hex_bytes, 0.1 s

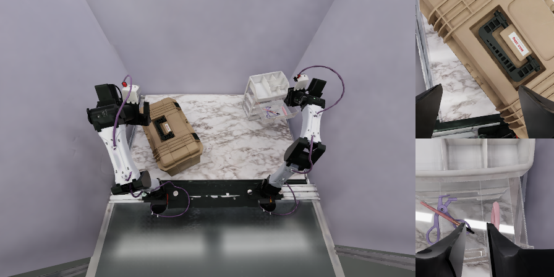R 473 676 647, -10 54 84, 98 -10 18, 23. L -305 582 437, 11 71 70, 99 0 -15, 86. Camera 953, 1 87 49, 100 -1 0

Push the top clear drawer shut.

7BC7AF7B780D833807BDA800800800800800800000
